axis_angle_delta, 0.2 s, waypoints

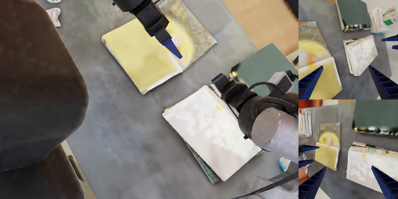R 437 -43 157, 17 58 -80, 23 -81 -54, 103. L 409 144 127, 35 -66 -67, -20 -75 63, 103. Camera 142 -196 975, 16 28 -95, 87 -50 0

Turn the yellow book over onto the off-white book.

right position: -1.8 6.5 -0.4; rotation: -0.59 0.29 0.75 2.6
left position: -1.2 6.0 -0.6; rotation: 0.05 0.85 0.52 0.7
